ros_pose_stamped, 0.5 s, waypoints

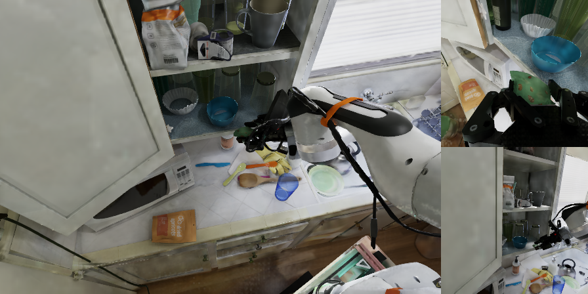R 558 -4 418, 70 46 -54, 56 -83 1, 65. Camera 171 317 1046, 49 -30 -82, -52 -86 0
pose: {position: {x: 0.5576, y: -0.0043, z: 0.4175}, orientation: {x: -0.839, y: -0.260, z: -0.459, w: 0.134}}
gripper: {position: 0.0654}

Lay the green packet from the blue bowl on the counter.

pose: {position: {x: 0.5023, y: 0.0281, z: 0.2319}, orientation: {x: -0.884, y: -0.395, z: -0.232, w: 0.099}}
gripper: {position: 0.0263}
